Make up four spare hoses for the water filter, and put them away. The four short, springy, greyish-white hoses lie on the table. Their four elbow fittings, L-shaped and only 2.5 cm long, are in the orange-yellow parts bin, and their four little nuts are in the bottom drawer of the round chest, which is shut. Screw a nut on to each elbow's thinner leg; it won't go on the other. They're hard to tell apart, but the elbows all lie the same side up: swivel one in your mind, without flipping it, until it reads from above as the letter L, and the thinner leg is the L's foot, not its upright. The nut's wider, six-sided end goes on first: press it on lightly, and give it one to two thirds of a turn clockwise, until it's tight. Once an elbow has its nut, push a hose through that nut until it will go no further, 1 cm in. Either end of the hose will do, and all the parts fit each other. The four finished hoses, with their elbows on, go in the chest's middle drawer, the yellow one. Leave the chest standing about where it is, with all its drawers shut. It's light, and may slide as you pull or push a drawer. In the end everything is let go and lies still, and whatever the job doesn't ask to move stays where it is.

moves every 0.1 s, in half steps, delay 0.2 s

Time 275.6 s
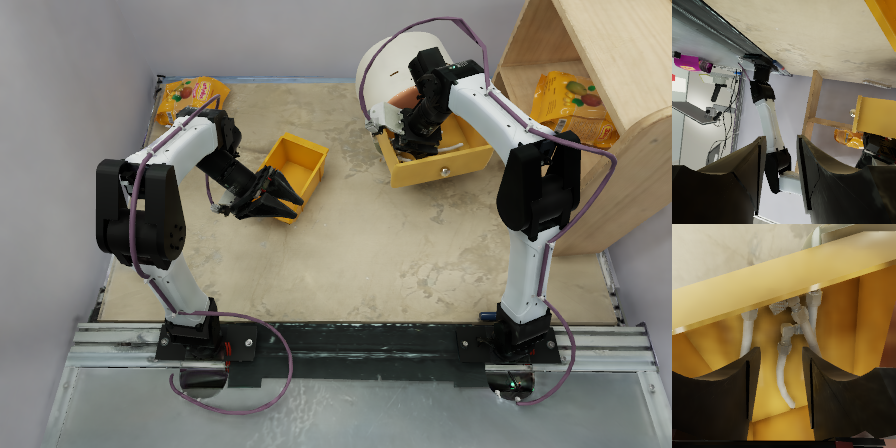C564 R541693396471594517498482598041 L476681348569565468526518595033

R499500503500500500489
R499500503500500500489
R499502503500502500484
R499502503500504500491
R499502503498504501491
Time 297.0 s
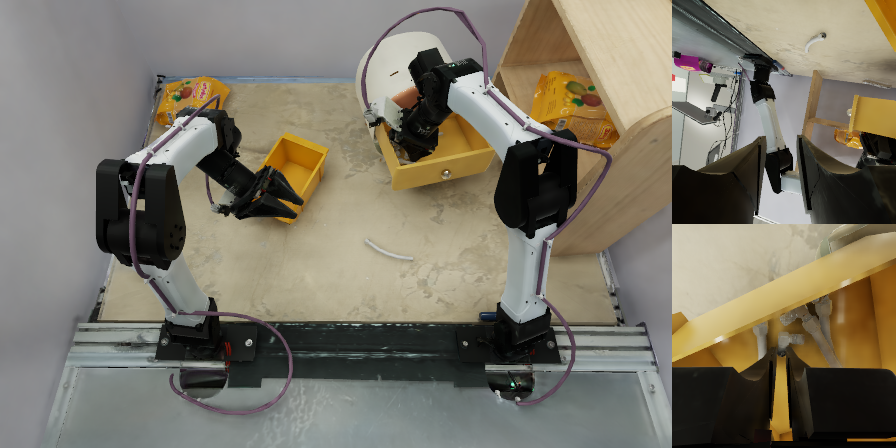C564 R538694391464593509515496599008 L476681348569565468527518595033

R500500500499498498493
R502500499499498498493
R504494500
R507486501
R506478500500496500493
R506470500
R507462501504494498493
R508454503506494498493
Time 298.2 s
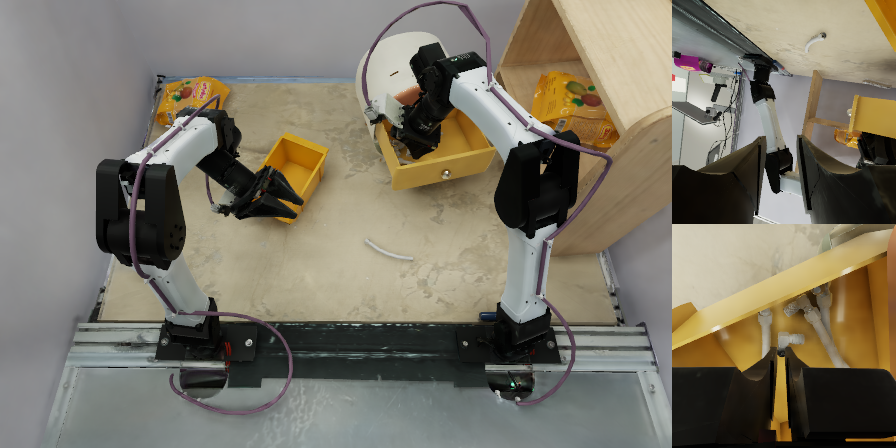C564 R539690390466594508514496599008 L476681348569565468527518595033

R506470500504496498493
R504476500
R503476503504496500493
R502474504506496500493
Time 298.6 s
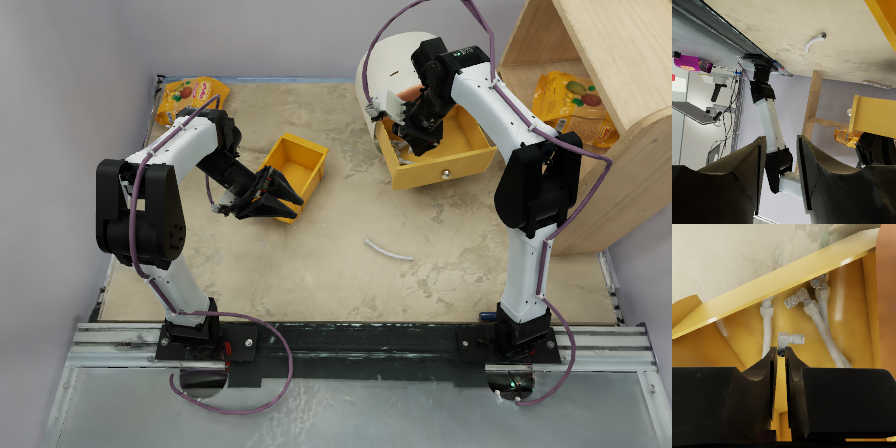C564 R540688390467594508513496599008 L476681348569565468527518595033

R502478506507498501493
R503486503
R502490499
R502492499
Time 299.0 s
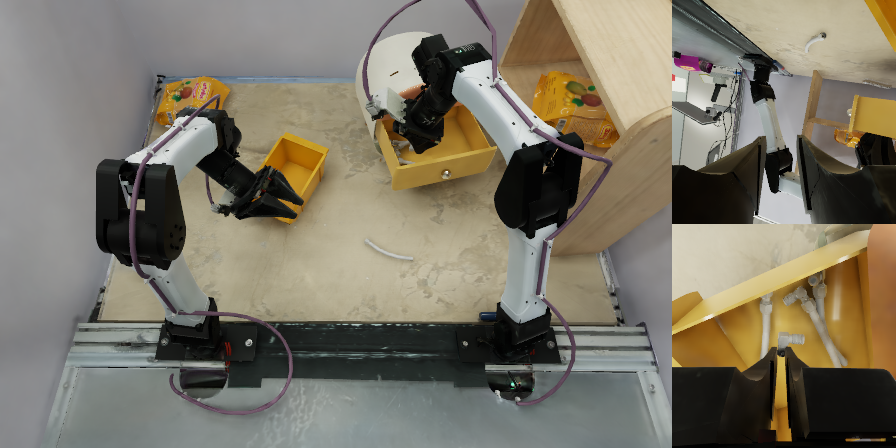C564 R540686390467594509511495599008 L476681348569565468527518595033

hold
hold
R502506499
R500506500
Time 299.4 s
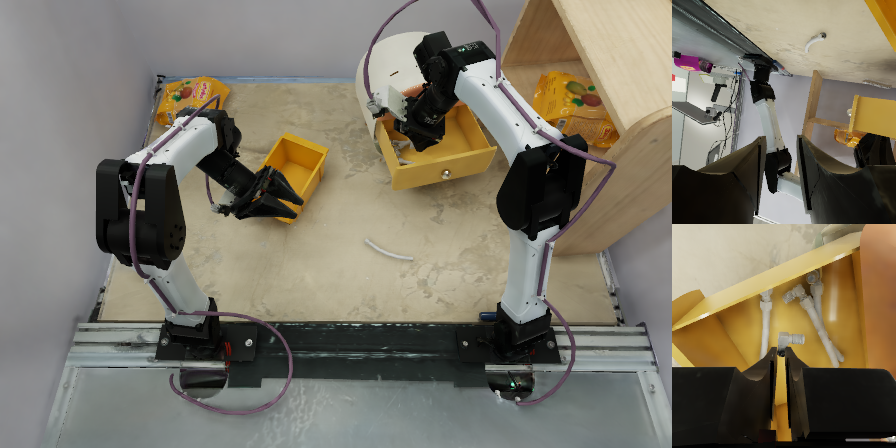C564 R540684390466593511511493599008 L476681348569565468527518595033

R500506500
R500506500
R500506500
R500506500
R500506500
R500506500
R500504500
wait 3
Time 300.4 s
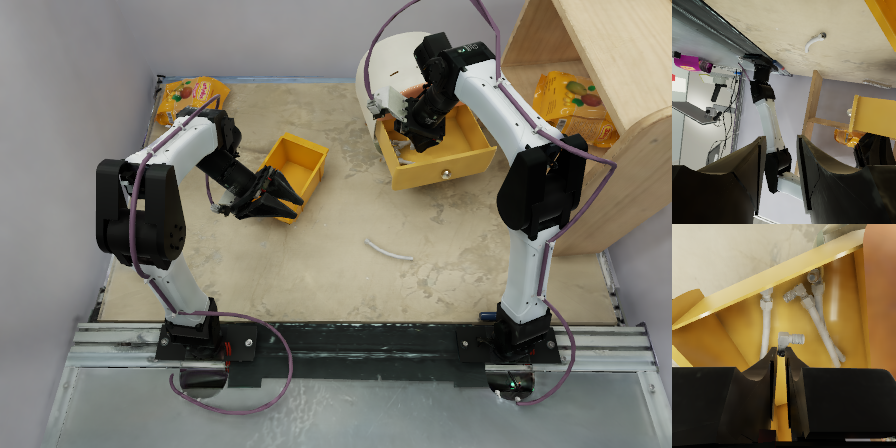C564 R540685390466594510511493599008 L476681348569565468527518595033

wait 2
R501480497501500497493 L487506499512504502500
R503460492502500495493 L474512495522510502500
R507430484505502491493 L448524489545520505500
R506406478509502490493 L422534485566528507500
R506398463505510487493 L404542483583538513500
R504398446501518487493 L398548484592544518500
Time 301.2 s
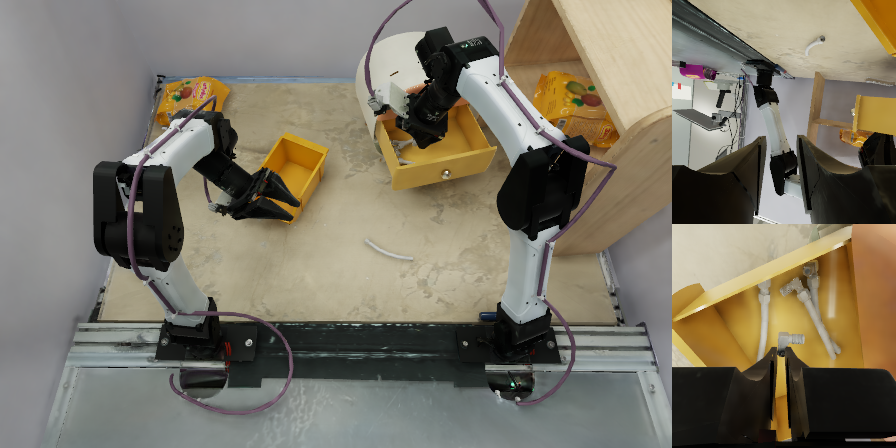C564 R542679391468594514512490599008 L472683346567569473531506595033

R490410413495540487493 L394554483595552526500
R479424387489560489493 L392560484594556533500
R457458369486572493493 L386560486589558543500
R434486367490580498493 L383562490585560549500
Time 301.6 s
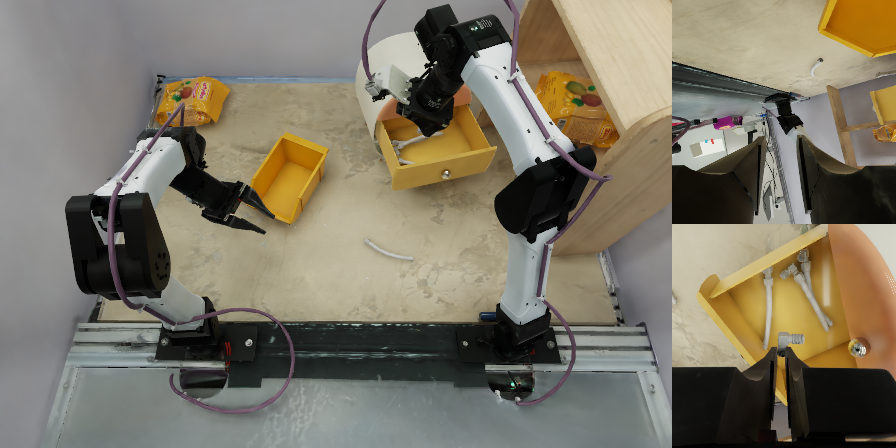C564 R540666384476595518523487596008 L457688342559581493548472583033

R418526380491576499493 L381560491579560556500
R404550403497574503493 L380560493574560558500
R392566432505568507493 L397552497560552555500
R387572447510564509493 L411544504548544549500
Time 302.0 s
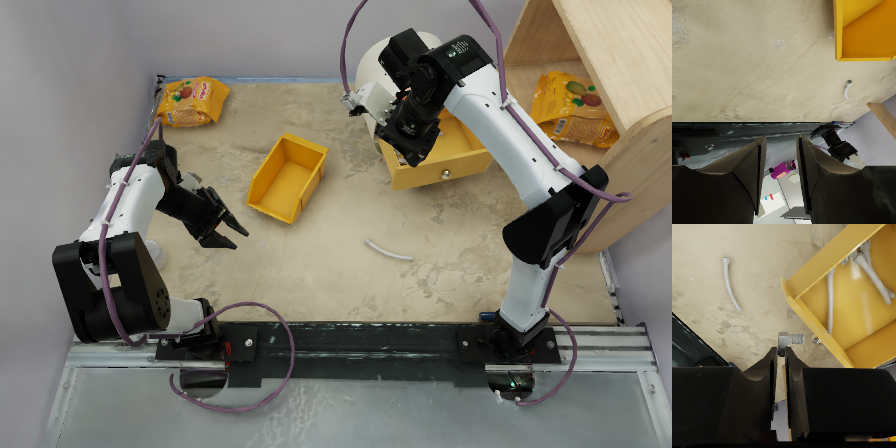C564 R528665361484597518549492587008 L443695338542590513572458556033

R382572456514558512493 L437530511534532536500
R379572459515554515493 L456520514523520525500
R376578462515550515493 L472512516513512516500
R377590464512548514493 L477510514510506513500
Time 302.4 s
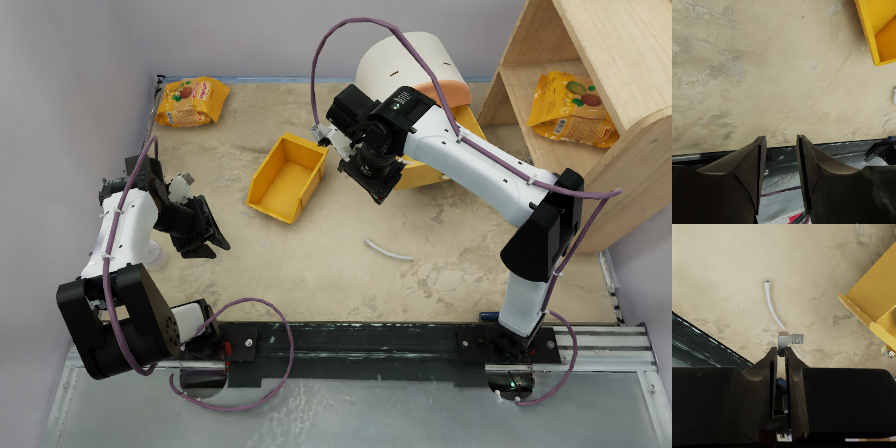C564 R514676351487597522566491575008 L435699336531592522585462537033

R373602466512544512493 L481510512508504510500
R374610463511542511493 L484508513508502508500
R376610462511540511493 L487506510507502506500
R378606462512540512493 L490504508504500505500
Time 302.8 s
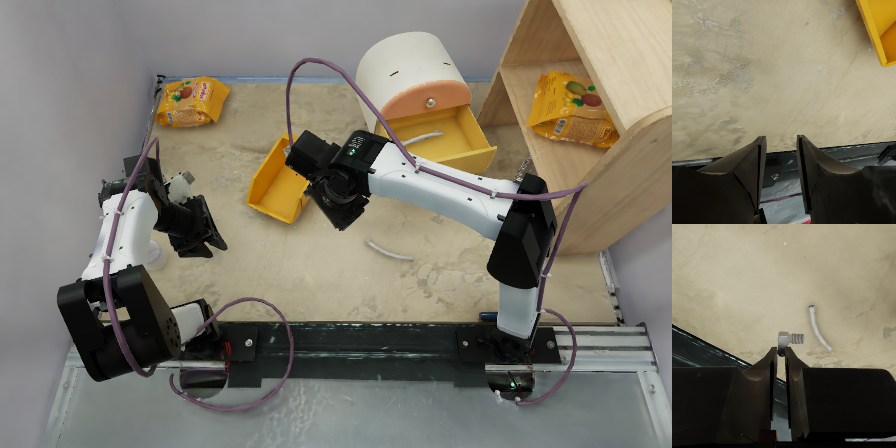C564 R495689342486595529579493561008 L433700337529593524588464532033

R393604471510536509493 L495502504
R405596479510532509493 L498502501
R429582495510524504493
R453574506509518501493
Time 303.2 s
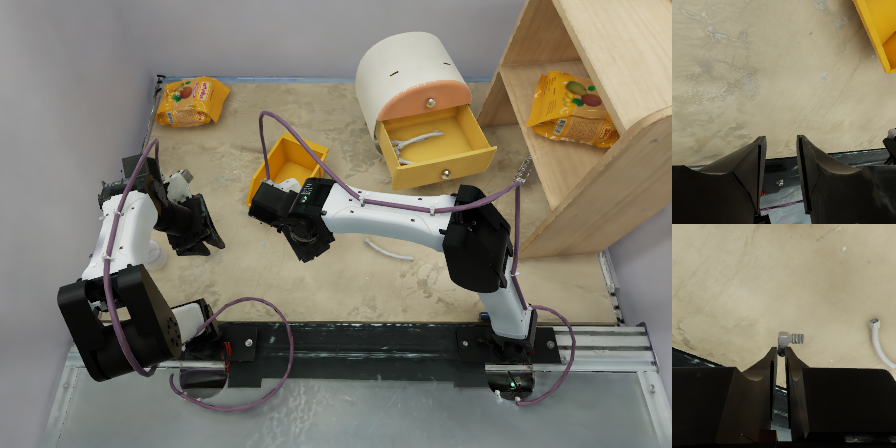C564 R480706333489594532587494550008 L432701339526593526589466531033

R470552512508512499493
R477538514507508497493
R481528512508506499493
R481524512508504499493
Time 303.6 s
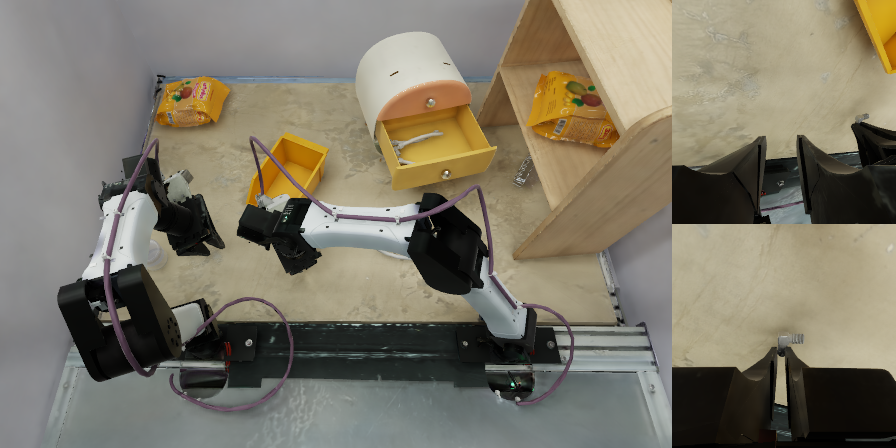C564 R477715333492594532589493545008 L432701338526593526589466531033

R485520511507504497493
R489520509507504497493
R490518508507504497493
R490514508507504497493
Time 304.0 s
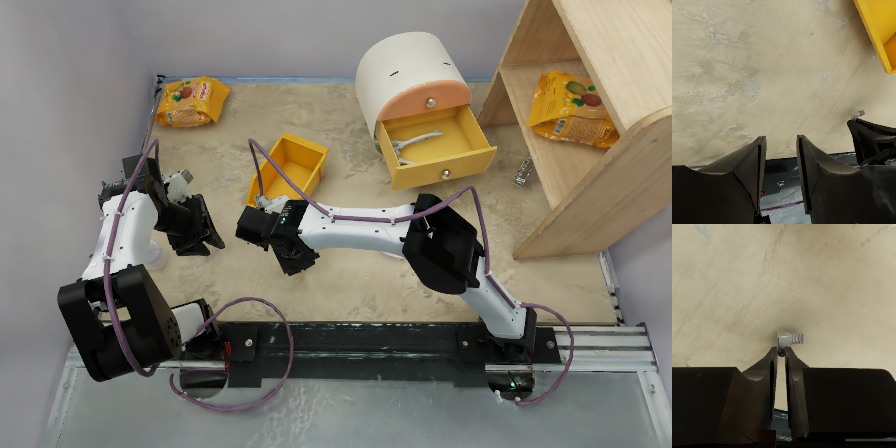C564 R476717333491594532589493544008 L432701338526593526589466531033

R490512508507504497493
R492512508507502497493
R494512507507502497493
R496508502
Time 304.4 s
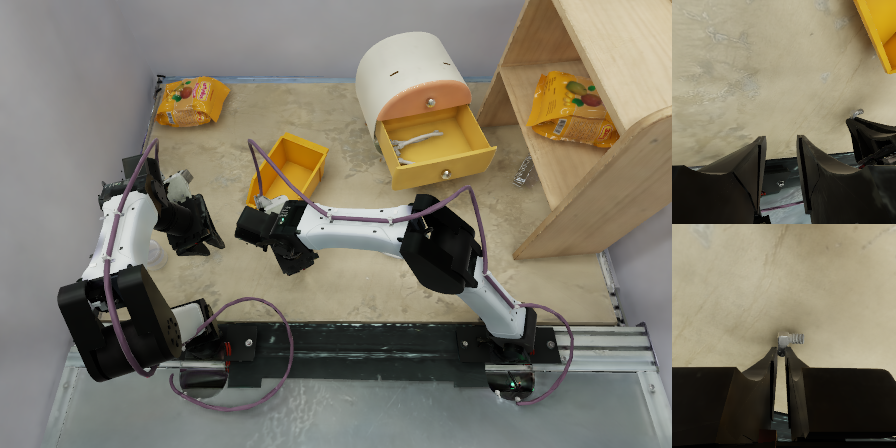C564 R475717334492594534590492543008 L432701338526593526589466531033

R496502500
R494498500
R496496500
hold
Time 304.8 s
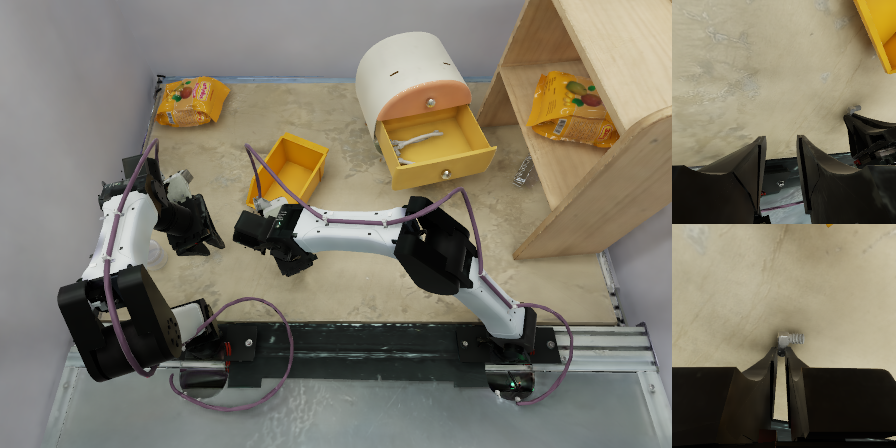C564 R475719334493593536590490542008 L432701338526593526589466531033

hold
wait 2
R502500499497500499517
R502500499497500499517
R502500499498500501516
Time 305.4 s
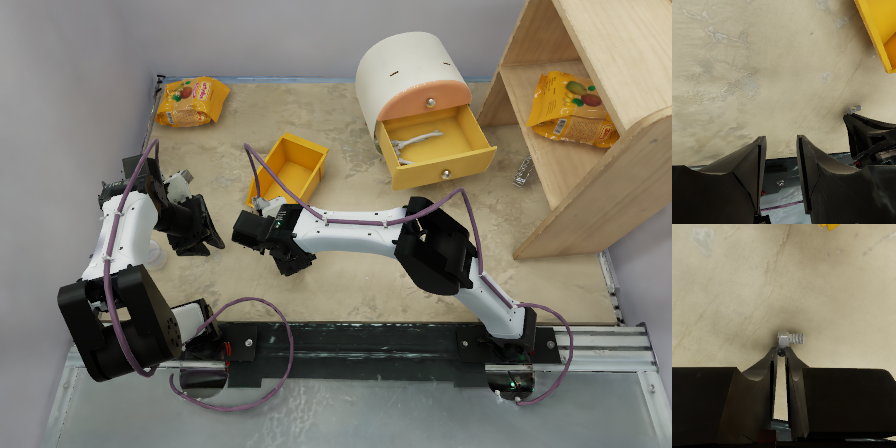C564 R475718334493593536590490542009 L432701338527593526589466531033

R504502498
R504504498
R504504498
R504504498
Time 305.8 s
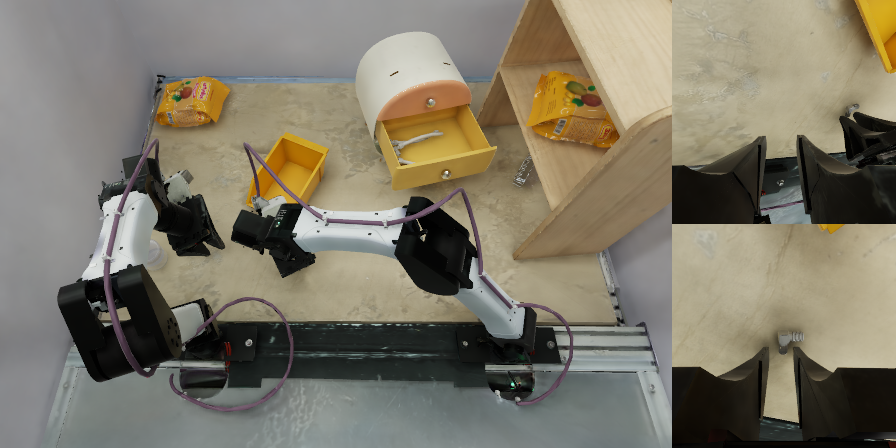C564 R474718334492593536590491542024 L432701338527593526589466531033

R504504498
R503504497
R503488497
R503474497499500503500
R512454502501498513500
R519434505502494521500
R556432520508484544500
R578426541512474571500
R592430561528464588500 L518510492496500502506
R573426578544456601500 L537520485493500503506
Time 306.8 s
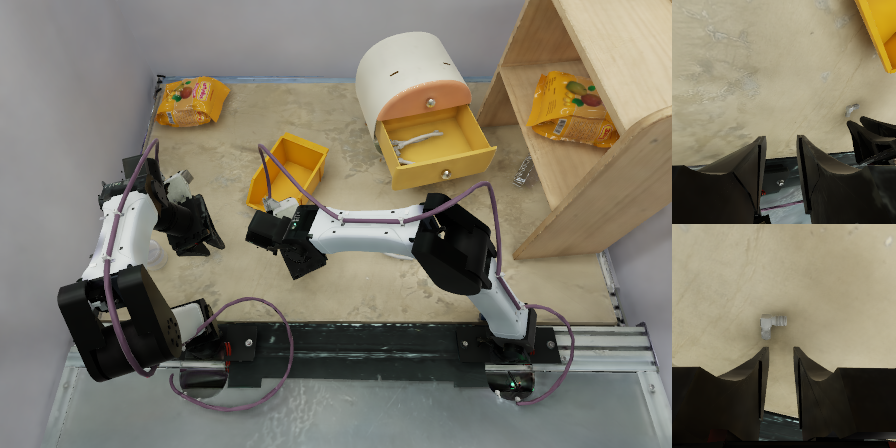C564 R487717333484593534589498545024 L432701338527593526589466531033

R544426581565448601505 L578534485495500509507
R538426575582444594505 L607540497501498513500
R526426569591446579505 L627534515513492525500
R525420565595450569500 L634524531521480535500
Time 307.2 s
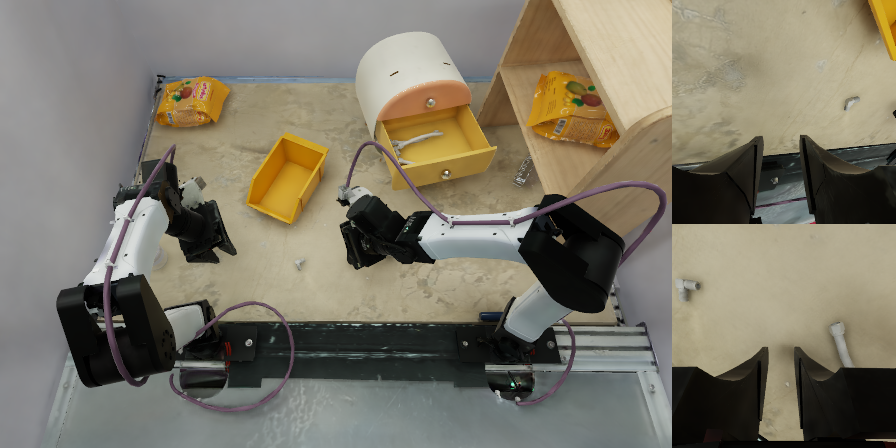C564 R509716341448575542579523557028 L443705333527594520591468527040

R504432552580460551500 L636518546530472542500
R488446540563468537500 L634518553534464545500
R469452526545474525500 L598524565531460539500
R471456514533480517500 L571528572531462533500
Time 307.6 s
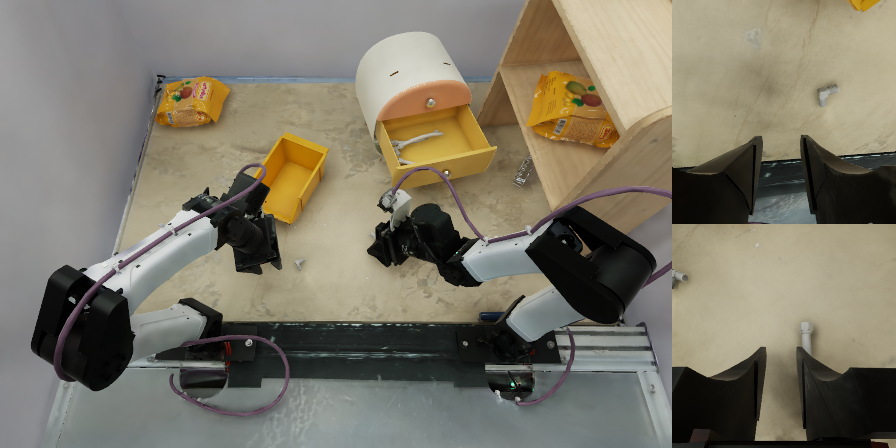C564 R517716348429549551566520573030 L465711329510597520597486518041

R478456509525486513500 L533516564527468519500
R483464507520490511500 L515504548522478511500
R489474505515492509500 L510488539520488502500
R492478501511494506500 L513484536520494501500
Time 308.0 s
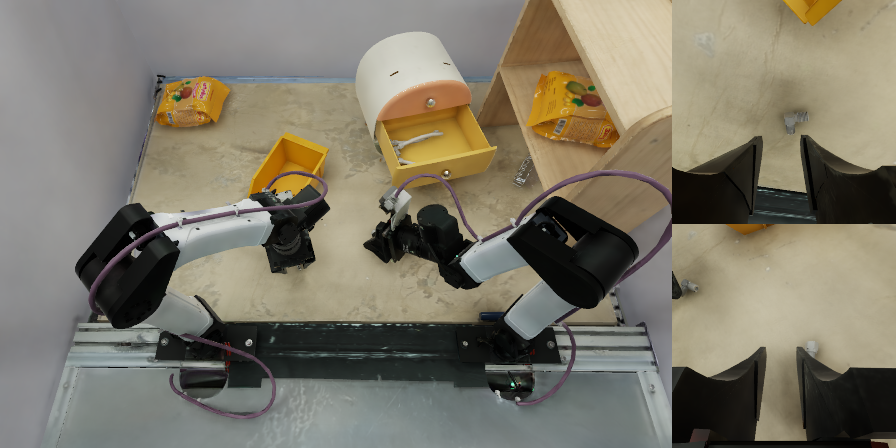C564 R514713349423540550560517578030 L472716334493596525595499530041

R494484500509496505500 L514484533518496501500
R498490501505498502500 L513484531516498502500
R498494501 L511486528513498501500
L505492517509500501500
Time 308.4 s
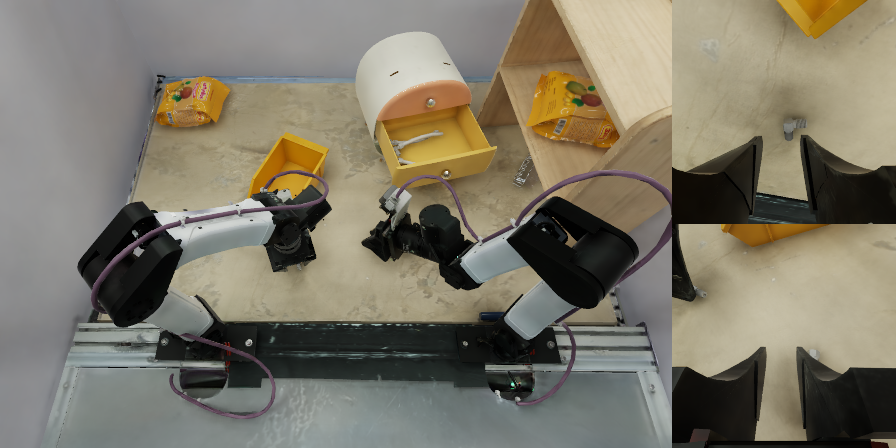C564 R513711349421536550558515580030 L473715336493595529594497533041

L500500506
hold
L498504496
L498504496
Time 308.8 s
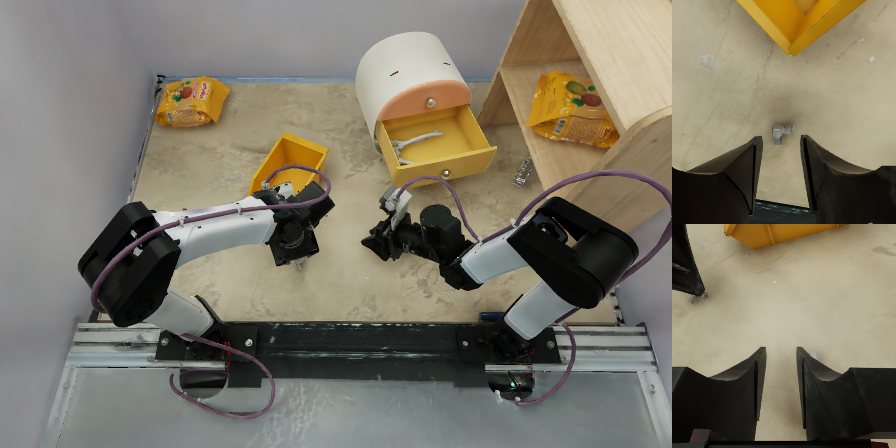C564 R513710350421536550557514581030 L474714339493594534594496533041

L498504496
L498504496
L498504496
L498502496
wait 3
R508502510500504500500 L501510497498496501500
R514504518499508498500 L502520499496490500500
R521508524497512499500 L502526499494490502500
R523510529497514497500 L502528499494492502500
R526512532497516497500 L502520499496494502500
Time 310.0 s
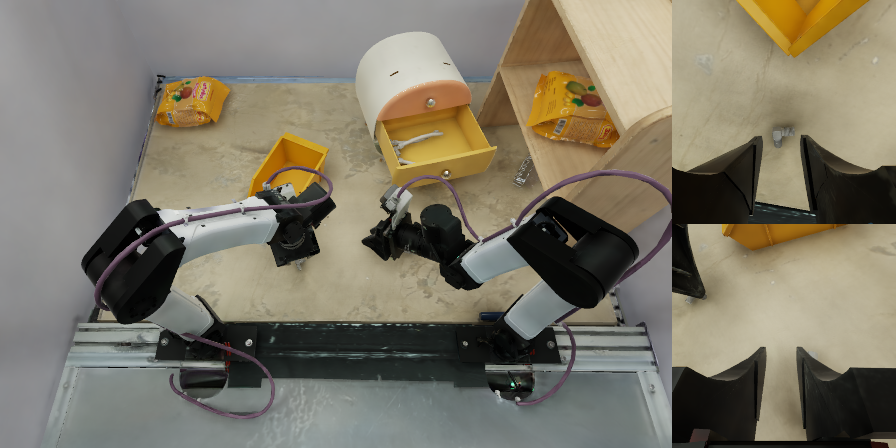C564 R514710351422536551559514580030 L474716339490594532594498535041

R525514533497516497500 L503512501
R520514527497512497500 L503510501
R512512519497510497500 L502508499
R505510513497506497500 L500508500
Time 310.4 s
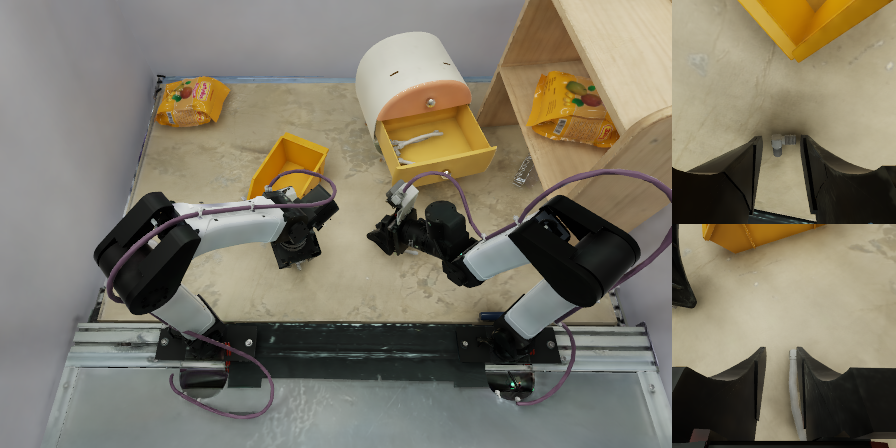C564 R517711354425536555563514576030 L474719339489595531593499536041

R503508512497506499500 L498506496
R502508510 L497506497
R502508510 L496506495
R502506510 L496506495
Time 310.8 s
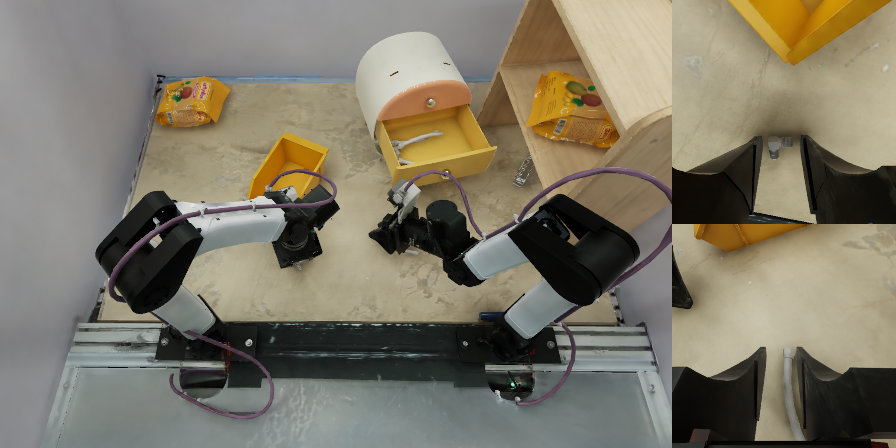C564 R518711355426537556564514576030 L475719339489594531593498536041

R499500509 L496506495
R498494510 L495506493
R497492508 L496504495
R498494505 L496504495
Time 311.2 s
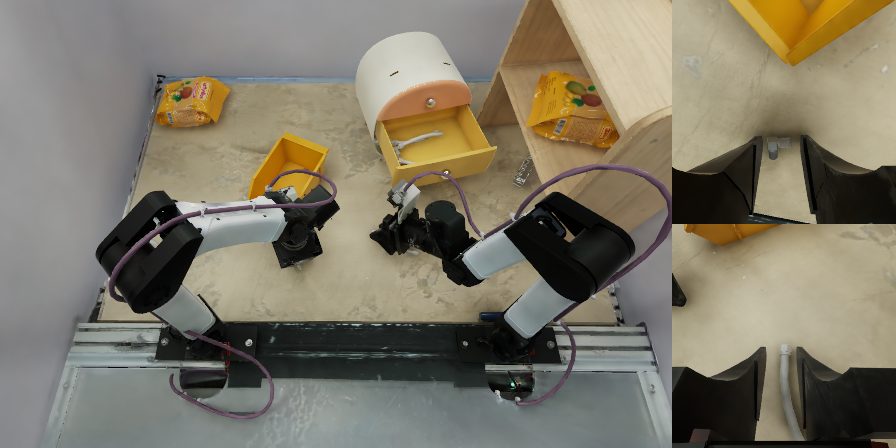C564 R518713355427538557565515574030 L475719340490594531593498537041

L496504495
L496504495
L498504494
L496504495
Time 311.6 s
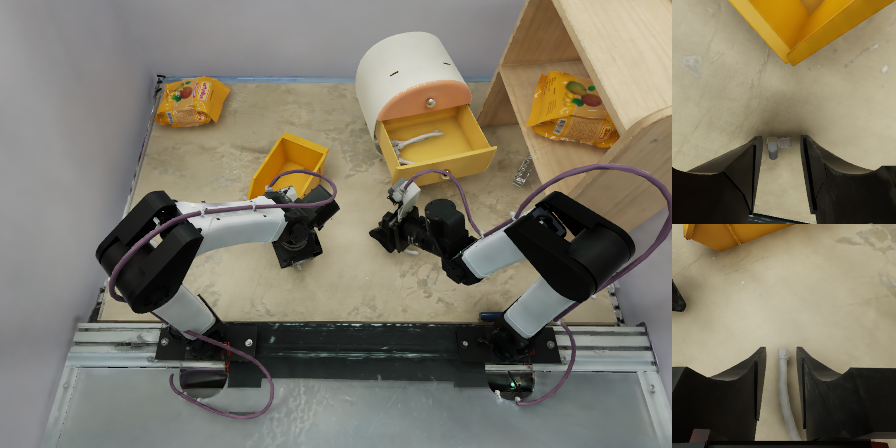C564 R518712356427538557566515574030 L475719340490594531593498537041

R500504500496502502500 L497504493
R501508502494504502500 L497504493
R502512504493506503493 L497504493496500502493
R500512506492508506493 L497504493497500503493
R499510507495506504493 L497504493496500502494
R496508506500504504500 L502504495
R495504504 L502504495
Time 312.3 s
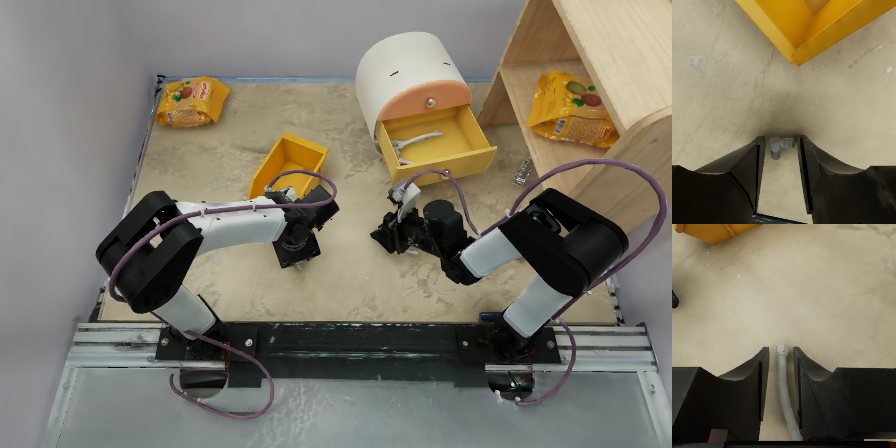C564 R519716356429541557568519571023 L474719339488594531593499537035

R495502504 L502502495
R496502502 L502504495
R497504499 L502504495
R498504496 L502504495
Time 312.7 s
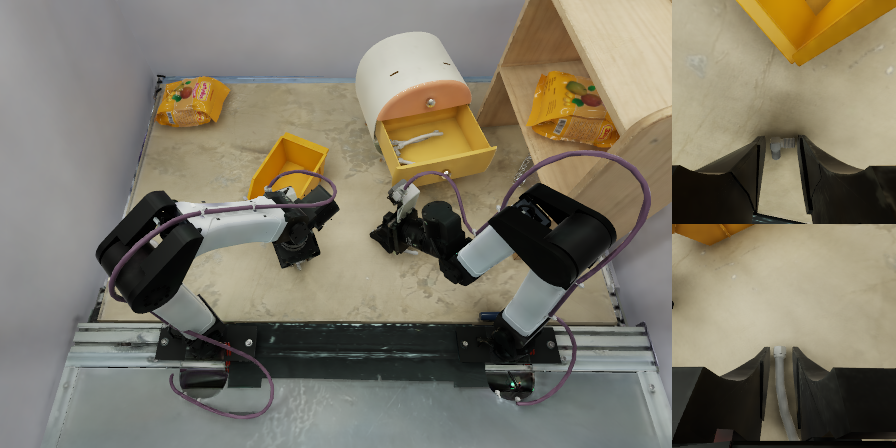C564 R518717356429540558568520571022 L474719339488594531593499537035

R500504496 L502504495
R501504493 L502502495
R501504493 L502504495
R501504493 L502504495
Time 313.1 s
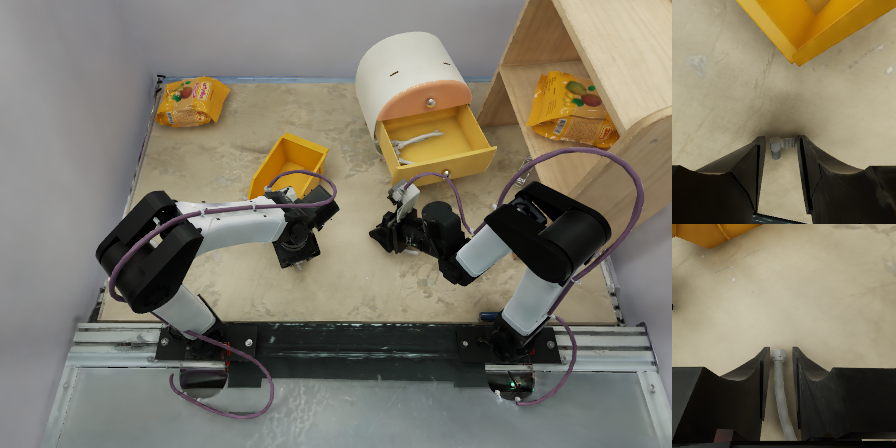C564 R518717357429539558568519571022 L474719339488594531593499537035

R502504495 L502504495
R502504495 L502502495
R502504495 L502504495
R502504495 L502504495
R502504495 L502502495
R502504495 L502504495
R502504495 L502504495
R501504497 L502504495
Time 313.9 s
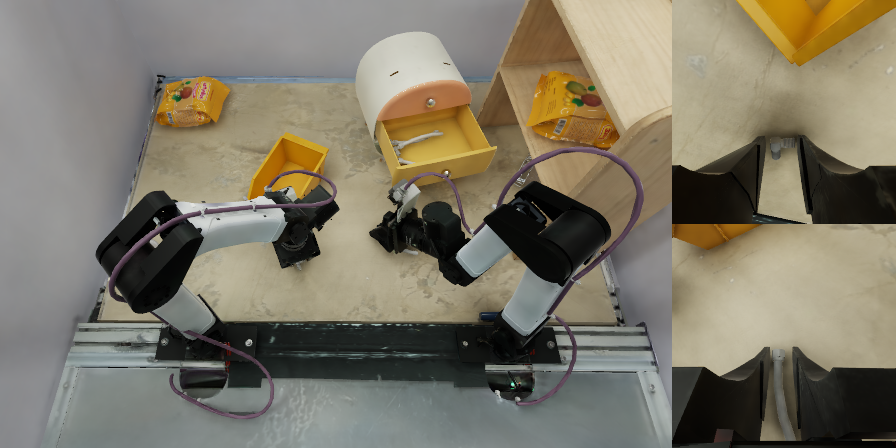C564 R518717357429538559569519570022 L474719339488594531593499537035

R501504497 L502504495
R501504497 L502502495
R501504497 L502504495
R501504497 L502504495
R501504497 L502502495
R501504497 L502504495
R501504497 L502504495
L502504495
L502504495
R500502496 L502502495
R500502496 L502500495
R500502494 L502500495
R499502492 L503500492
R500504494497500499495 L503502492
R498504494497500499495 L501502493
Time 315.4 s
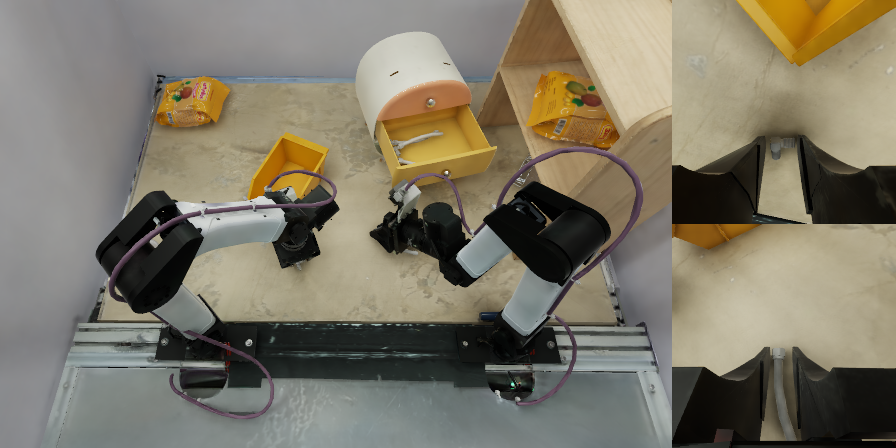C564 R518717357429538559569519570022 L474719339488594531593499537034

R498504496 L501502493
R498504496 L503502492
R499502498 L503502492
R499504498 L503502492
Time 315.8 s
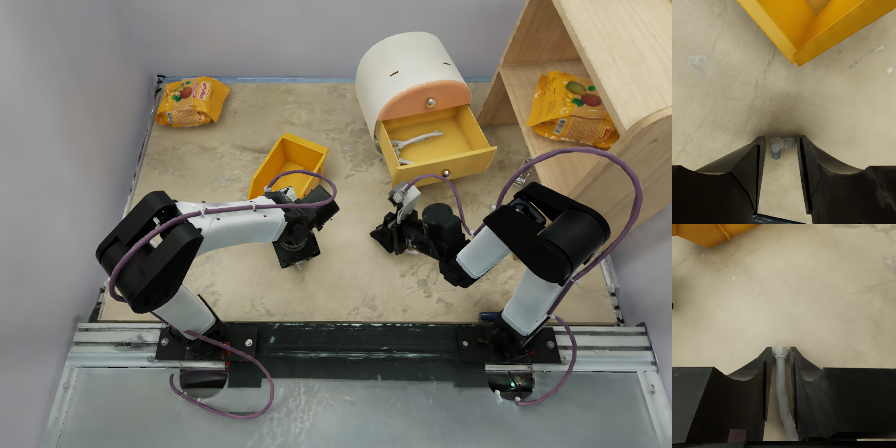C564 R518717356429538559568519570018 L474719339488594531593499538034

R499502498 L503502492
R499502498 L503502492
R499502498 L503502492
L501502493
R501504497 L503502492
L504502494
L503502492
L503502492
L503502492
R501502497 L503496492
R502502495 L503490492
R503502497 L503492492
R501502497 L504492494
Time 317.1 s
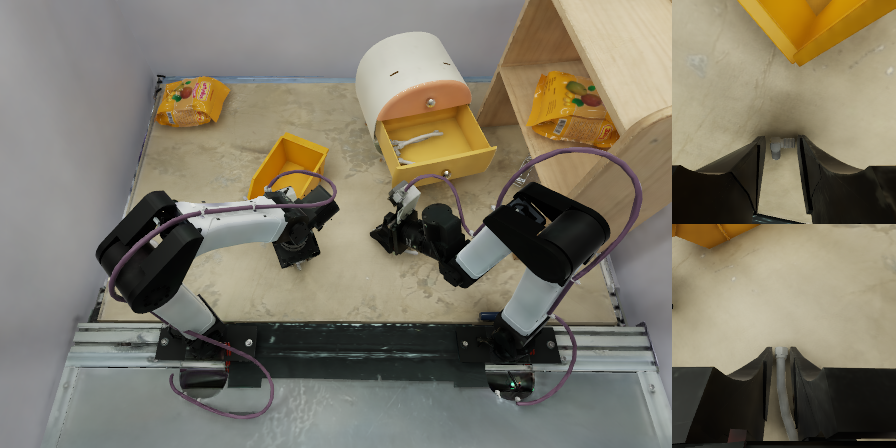C564 R518717356429538559569519570018 L474719339488594531593499538034

L505496496
L505498496
L505500496
L504502494
L503502492
L503502492
L503502492
L503502492
L503502492
L503502492
L504502494
L503502492
L504502494
L503502492
L503502492
L503502492
L503502492
R502502499500500500495 L503502492497502499490
R502502499500500500495 L503502492497502499490
L504502494497502499493
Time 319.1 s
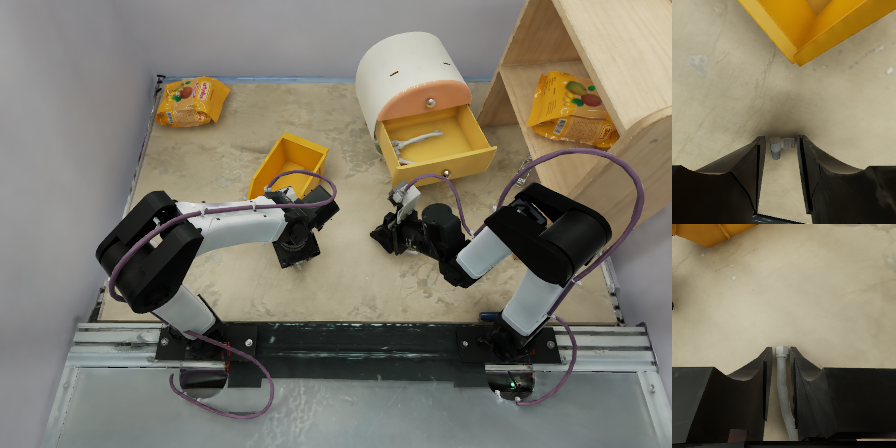C564 R518717356429539559569519570016 L474719339488594531593499538032

L502502495
L503502497
L503502497
R502502499500500500487 L501502497498502501475
R500500500500500500487 L501502497498502501475
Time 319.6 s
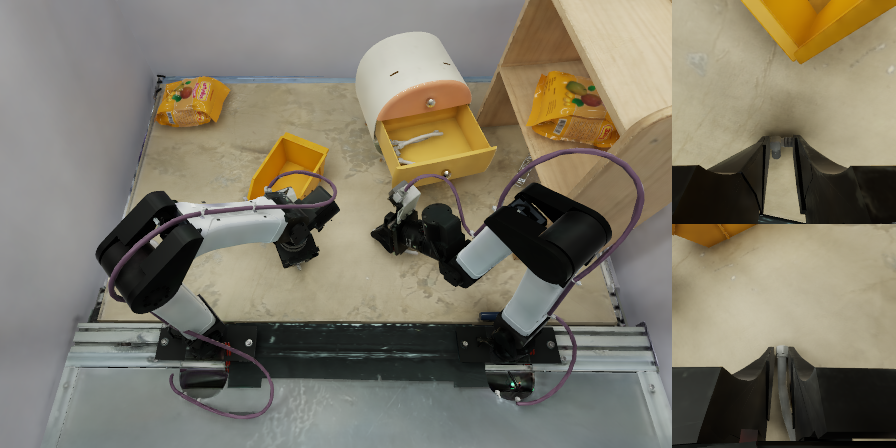C564 R518717356429539559569519570014 L474719339488594531593499538026

R500502500500500500488 L501502497498500501483
R500502500500500500488 L499502498498500501483
R500500500500500500488 L499502498498500501483
R500490500 L499490498
R500478500 L499480498
R498464494 L499466498
R492450492 L503452501
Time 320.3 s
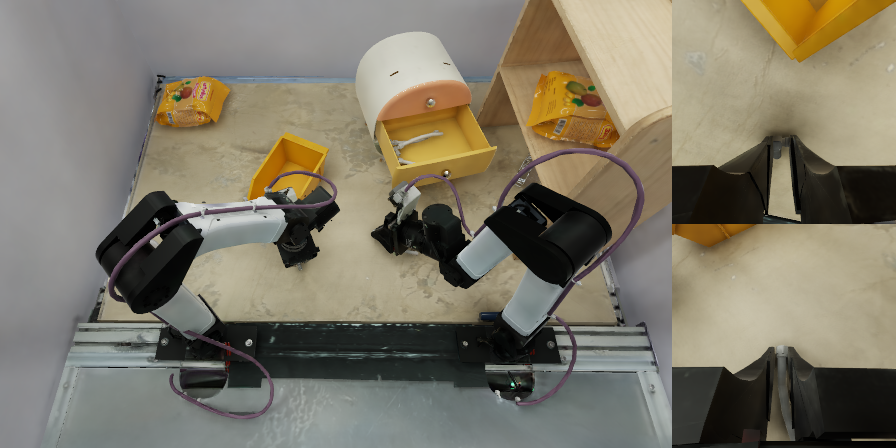C564 R518717356429539559569520570013 L475719339488594531593499538018

R485432491506500504490 L503432501
R478416494509502507490 L507412512
R479424507512504508490 L510418520509500496490
R483438518513506510490 L508436520511500495490
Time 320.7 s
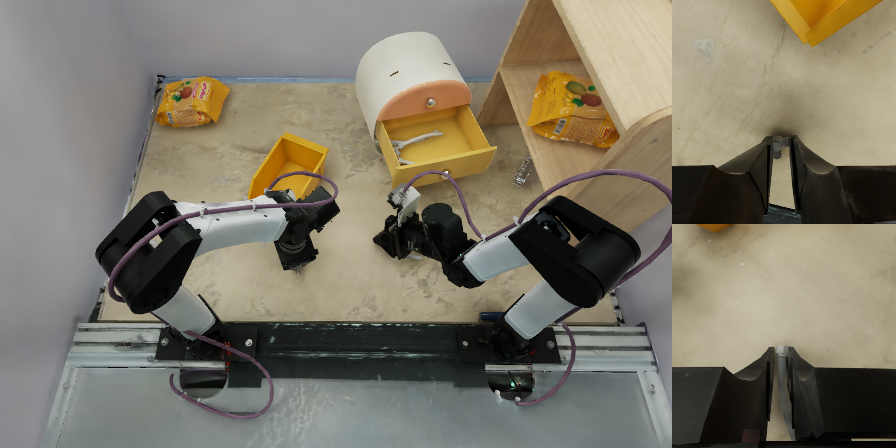C564 R519714350429545555568520571013 L474716336487596526593503537019

R486450529513508510490 L502458514508500499490
R483450533514506512490 L502466514508500499490
R480444536516506513490 L503466518509500496490
R477440538518506517490 L506466519509500496490
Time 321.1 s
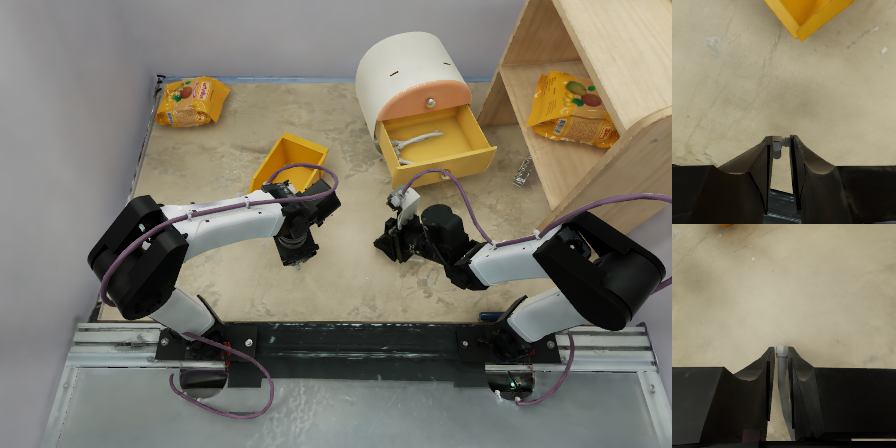C564 R519713348431548554568520570013 L474713336487596526593502537019

R476440536518504517490 L507466521511500495490
R480446530517504515490 L508474518509500496490
R485458521514502512490 L501488513506500500490
R492472512509502507490 L494498507
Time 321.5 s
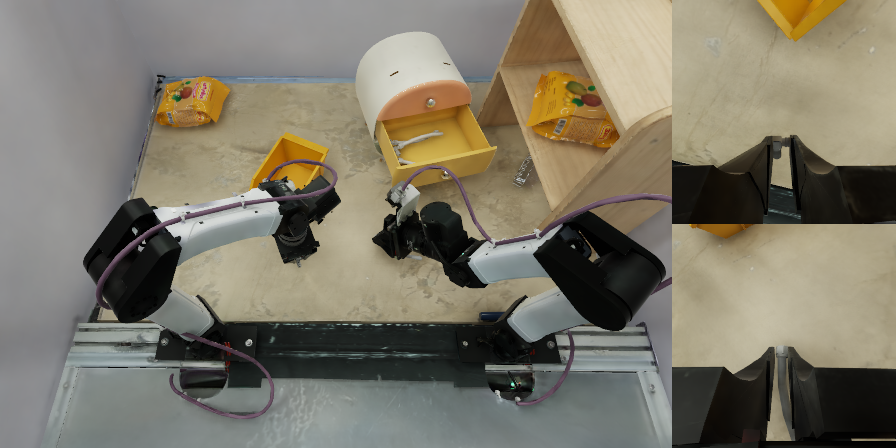C564 R517710351430544557569520570013 L476709338491595529593498537019

R496488506 L493502505
L495502504
L497502503
R501504497
